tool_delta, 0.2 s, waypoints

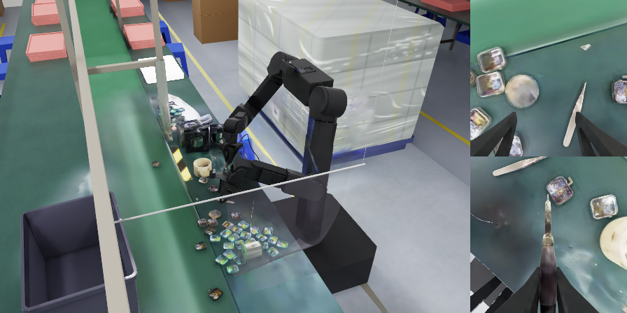R -30 1125 1608, -11 94 -34, -87 7 49, 17. L -60 1156 1383, -49 87 -4, -7 1 100, 65. Camera 1225, 0 56 83, 100 0 0

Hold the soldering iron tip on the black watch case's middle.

R530508515490487498486 L499503501499500499501
